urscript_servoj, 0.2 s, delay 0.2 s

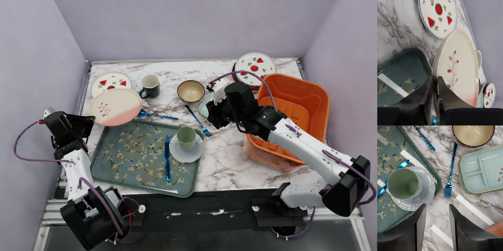R joints 41 74 67 -29 0 0, 280 -53 234, 60 54 -59, 67 -75 0, 32. L joints 32 59 36 -5 19 -49, 309 410 177, 87 18 -46, 49 -43 76, 8. Camera -167 35 948, 49 0 -87, -1 -100 -1
servoj([0.7185, 1.2945, 1.1711, -0.4990, 0.0016, -0.0056]) # right
rq_move(161) # right
servoj([0.5536, 1.0286, 0.6252, -0.0941, 0.3286, -0.8614]) # left
rq_move(233) # left

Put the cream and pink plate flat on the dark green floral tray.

servoj([0.8512, 0.9906, 0.4559, -0.3283, 0.9811, -0.2978]) # left
rq_move(255) # left
